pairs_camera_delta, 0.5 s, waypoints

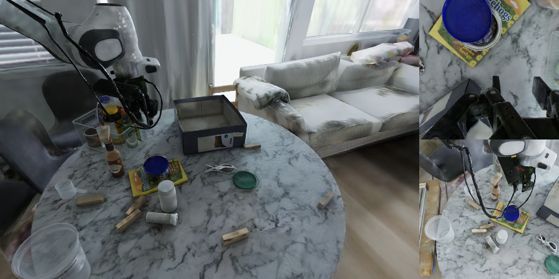R -222 -63 739, 5 77 64, -90 -25 36, 44. Camera 577, 0 -81 -58

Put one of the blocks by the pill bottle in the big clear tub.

position x=+111 y=+131 z=-114 rotation rx=+9.4 ry=+23.3 rz=+9.0 grip=+1
